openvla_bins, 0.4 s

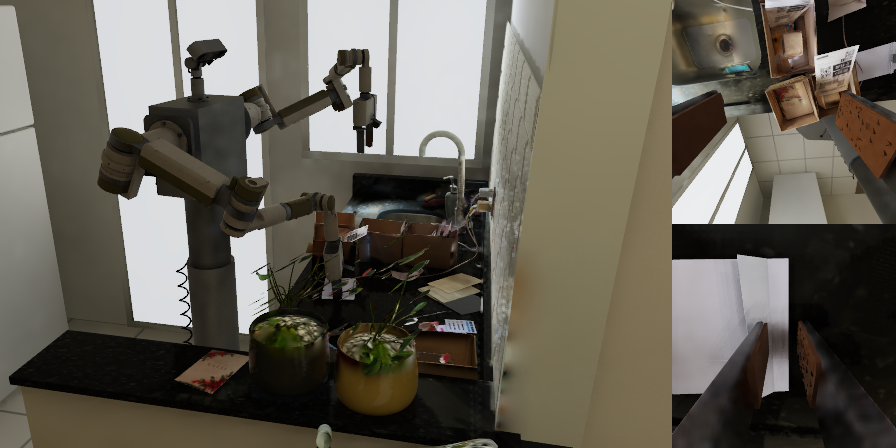R 5 219 1897, 9 94 33, -7 34 -94, 21. L 100 -269 2119, 1 93 36, -35 34 -87, 84. Camera 872, 0 -94 -34

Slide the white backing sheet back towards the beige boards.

129 128 128 128 127 127 0 128 128 128 128 128 128 255
